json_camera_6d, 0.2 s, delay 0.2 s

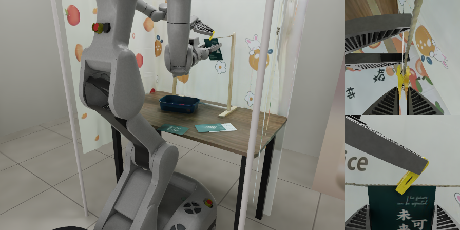R 237 -414 1449, 61 -48 62, 76 13 -64, 97. L 222 -472 1396, 82 48 -31, 57 -63 52, 13. Camera 516, 0 -94 -35
{"right": {"position": [0.237, -0.414, 1.449], "rotation": [-0.226, -0.864, -0.449, 0.757, 0.134, -0.639], "gripper": 0.097}, "left": {"position": [0.222, -0.472, 1.396], "rotation": [-0.052, 0.604, 0.795, 0.573, -0.634, 0.520], "gripper": 0.013}}

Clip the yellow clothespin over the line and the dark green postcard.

{"right": {"position": [0.237, -0.417, 1.448], "rotation": [-0.226, -0.863, -0.452, 0.758, 0.136, -0.638], "gripper": 0.095}, "left": {"position": [0.222, -0.472, 1.395], "rotation": [-0.051, 0.604, 0.795, 0.573, -0.634, 0.519], "gripper": 0.009}}
